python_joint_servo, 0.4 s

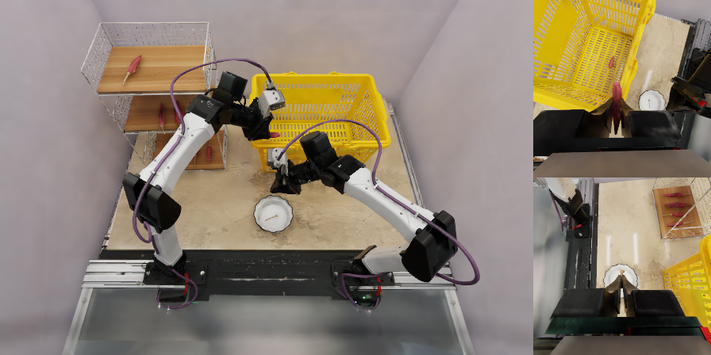R joints 38 78 65 -32 -43 -32, 211 -9 209, -1 85 -52, 100 -1 -4, 5. L joints -30 104 113 -53 32 28, 364 9 283, 25 -76 -60, -95 -32 1, 12. Camera -162 17 957, 48 -1 -88, 0 -100 1
right.servo_j([0.668, 1.355, 1.134, -0.553, -0.746, -0.556])
right.gripper.move(0.005)
left.servo_j([-0.521, 1.822, 1.969, -0.924, 0.559, 0.484])
left.gripper.move(0.012)

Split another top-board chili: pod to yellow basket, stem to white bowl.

right.servo_j([0.739, 1.336, 0.940, -0.354, -0.556, -0.438])
right.gripper.move(0.003)
left.servo_j([-0.575, 2.100, 2.268, -0.899, 0.348, 0.352])
left.gripper.move(0.010)
